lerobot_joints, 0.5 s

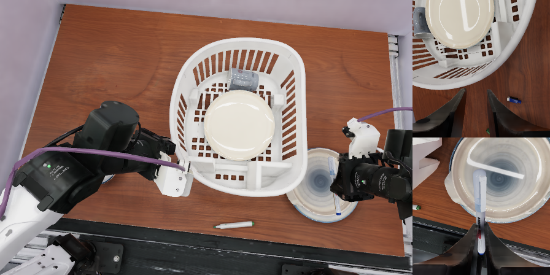R joints -4 74 59 -59 -11 -14, 234 -296 142, 27 18 -95, 22 -97 -12, 10. L joints -32 73 65 -43 22 67, 266 102 213, 28 -63 -73, -88 12 -45, 28. Camera 144 3 778, 26 3 -96, 11 -99 0
{"right_j1.pos": -4.3, "right_j2.pos": 74.4, "right_j3.pos": 59.2, "right_j4.pos": -59.2, "right_j5.pos": -11.2, "right_j6.pos": -14.5, "right_grip.pos": 11, "left_j1.pos": -31.6, "left_j2.pos": 73.0, "left_j3.pos": 65.1, "left_j4.pos": -43.2, "left_j5.pos": 22.3, "left_j6.pos": 67.1, "left_grip.pos": 32}

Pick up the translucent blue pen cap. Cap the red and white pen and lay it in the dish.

{"right_j1.pos": -2.7, "right_j2.pos": 82.7, "right_j3.pos": 48.3, "right_j4.pos": -38.6, "right_j5.pos": -0.6, "right_j6.pos": -3.2, "right_grip.pos": 0, "left_j1.pos": -22.3, "left_j2.pos": 78.1, "left_j3.pos": 67.3, "left_j4.pos": -46.0, "left_j5.pos": 18.0, "left_j6.pos": 61.6, "left_grip.pos": 32}
